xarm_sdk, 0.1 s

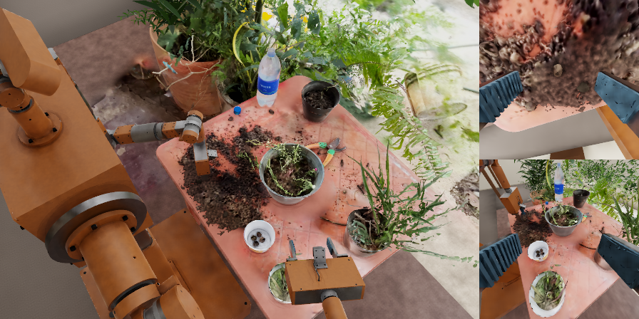R 386 -343 296, 44 75 -50, 86 -50 0, 88. L 346 150 50, 0 0 -100, -42 -91 0, 85. Camera 67 -482 1189, 30 43 -85, 82 -57 0
right.set_servo_cartesian([386.1, -342.7, 296.5, 179.7, -59.8, 60.1])
right.set_gripper_position(850)
left.set_servo_cartesian([346.0, 150.3, 49.9, 179.9, 0.1, -25.0])
left.set_gripper_position(823)

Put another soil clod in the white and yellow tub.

right.set_servo_cartesian([386.2, -342.8, 296.3, 179.7, -59.8, 60.1])
left.set_servo_cartesian([346.9, 150.2, 48.4, 180.0, -0.1, -24.9])
left.set_gripper_position(755)
